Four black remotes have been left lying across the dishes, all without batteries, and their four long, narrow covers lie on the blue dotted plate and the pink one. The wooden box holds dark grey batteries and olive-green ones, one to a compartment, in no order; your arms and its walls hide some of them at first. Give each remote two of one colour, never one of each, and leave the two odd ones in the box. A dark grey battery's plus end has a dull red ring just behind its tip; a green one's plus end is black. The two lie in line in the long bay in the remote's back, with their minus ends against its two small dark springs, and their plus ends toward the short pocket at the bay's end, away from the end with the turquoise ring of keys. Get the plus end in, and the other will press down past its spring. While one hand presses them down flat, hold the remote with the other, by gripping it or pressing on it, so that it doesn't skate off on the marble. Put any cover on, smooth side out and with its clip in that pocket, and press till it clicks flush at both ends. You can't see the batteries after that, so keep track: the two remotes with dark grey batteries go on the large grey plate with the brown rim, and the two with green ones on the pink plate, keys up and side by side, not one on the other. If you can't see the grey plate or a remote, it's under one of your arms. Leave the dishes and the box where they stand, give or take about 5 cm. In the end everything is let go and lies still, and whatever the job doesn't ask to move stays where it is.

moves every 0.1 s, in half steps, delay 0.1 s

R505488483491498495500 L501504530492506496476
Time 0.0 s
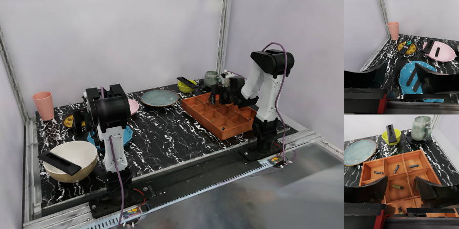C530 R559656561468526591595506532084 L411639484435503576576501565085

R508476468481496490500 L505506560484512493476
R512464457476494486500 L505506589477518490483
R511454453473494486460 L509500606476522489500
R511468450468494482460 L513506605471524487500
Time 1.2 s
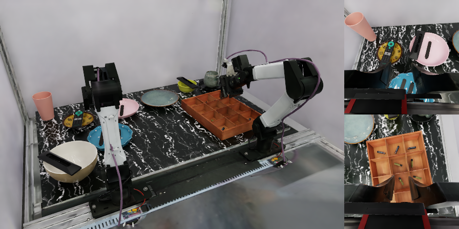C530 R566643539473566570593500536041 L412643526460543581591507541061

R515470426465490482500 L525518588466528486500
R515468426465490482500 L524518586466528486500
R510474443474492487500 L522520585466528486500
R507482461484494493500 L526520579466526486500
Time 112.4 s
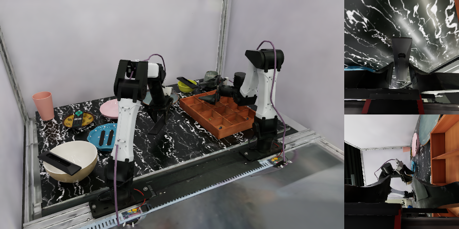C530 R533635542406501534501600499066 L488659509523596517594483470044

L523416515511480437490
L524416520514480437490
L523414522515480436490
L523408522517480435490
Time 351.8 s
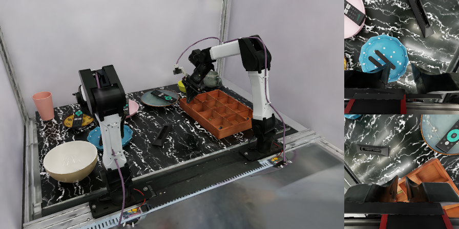C530 R521650543441581499523518596022 L444655482547570553574500433062

R536482576512564493500
R537480578512564493500
R539478579512564493500
R538476582512566493500
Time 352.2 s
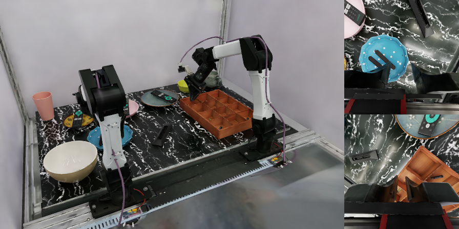C530 R527651549449585511549518585022 L444655482547570553574500433062

R537472586515566493500
R533470592515566493500
R533474592515566493500
R536482589512566490500
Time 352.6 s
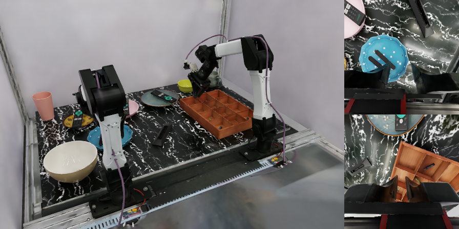C530 R532648558458587525571515568022 L444655482547570553574500433062

R541490585508566488500
R543492581507566487500
R546490582507566487500
R549490576507568487500
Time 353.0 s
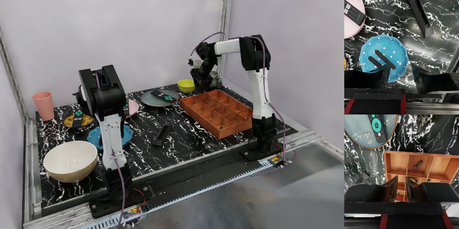C530 R536649566469590532586512549022 L444655482547570553574500433062

R551494575507568487500
R552498574507568487500
R546512566507566487500
R541520557507562487500
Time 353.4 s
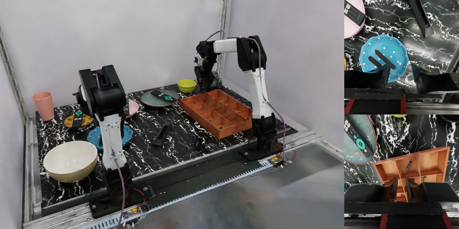C530 R541650574484592537597507523022 L444655482547570553574500433062

R532518543508552488500
R523516535510542490500
R519510533514534491500
R514506533515528493500
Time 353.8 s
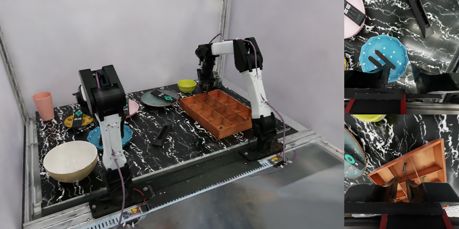C530 R544655575496593535600503504022 L444655482547570553574500433062

R511506532515524493500
R510510531515520493500
R510514531514520491500
R510514531515518493500
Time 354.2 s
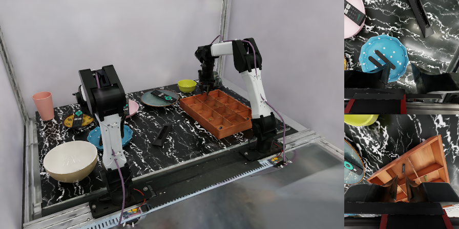C530 R545657576500594535600502496022 L444655482547570553574500433062

R508510529515516493500
R506504529515512493500
R506500529516510495500
R506500529516508495500
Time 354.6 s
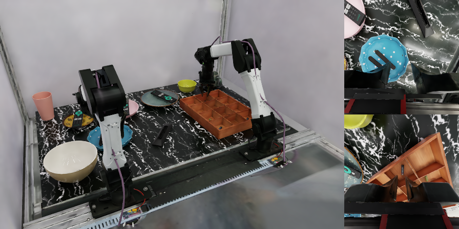C530 R545659576502594535600501492022 L444655482547570553574500433062

R504498527516508495500
R504498527516506495500
R505498525515506496500
R501500517510504497500
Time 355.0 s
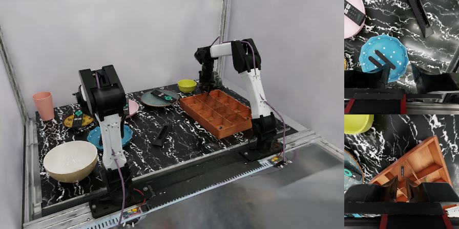C530 R546658579504592539599500490022 L444655482547570553574500433062

R501502507506502498500
hold
hold
hold
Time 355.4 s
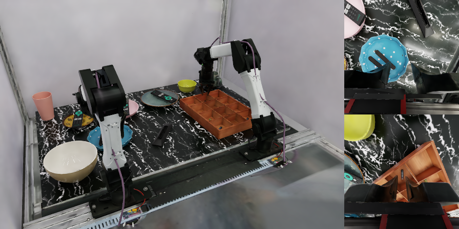C530 R546659580506591541599499489022 L444655482547570553574500433062

R499496498
R499496498
R499496498
R499496498
R499496498
R499496498
R499496498
R500518500507500499500
R498536501513502500500
R500540503514502499500
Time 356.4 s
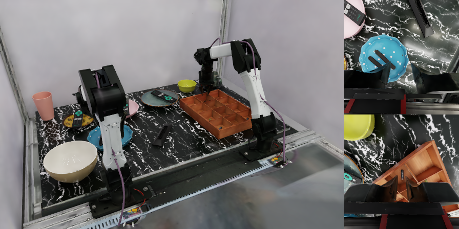C530 R546663579506591541599498489022 L444655482547570553574500433062

R494524512517502502500
R491502528519502505500
R494494528518504503500
R496498521513504503500
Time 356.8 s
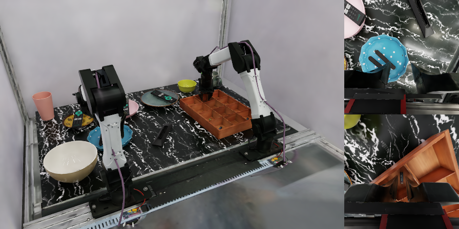C530 R546669578507590543599498489022 L444655482547570553574500433062

R500502516511502501500
R499506511508502501500
R501510507506502501500
R500510510506502501500
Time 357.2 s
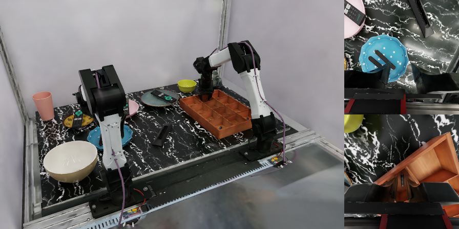C530 R546670579506589545599499488022 L444655482547570553574500433062

R502512506
R506518501502502499500
R504516499
R504510502
